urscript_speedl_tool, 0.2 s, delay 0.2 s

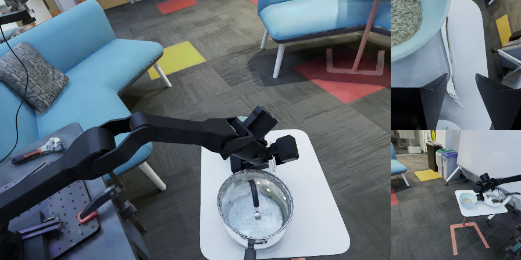R 126 578 407, 56 80 20, 83 -53 -19, 45. Camera 628, -13 70 70, 98 18 0

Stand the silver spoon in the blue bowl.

speedl(in_tool([-0.001, 0.005, -0.006, -0.01, -0.01, 0.02]), a=5)
rq_move(121)
